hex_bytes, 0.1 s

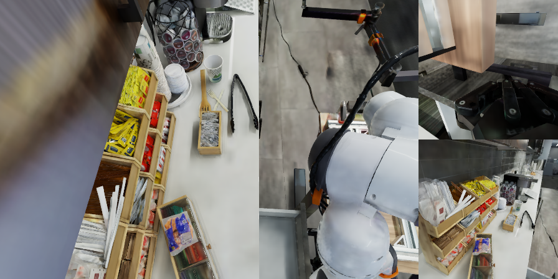R 256 1038 15, -6 88 47, -13 46 -88, 0. Camera 932, -11 88 46, 99 12 0

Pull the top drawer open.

7F58017FF800800800FFD
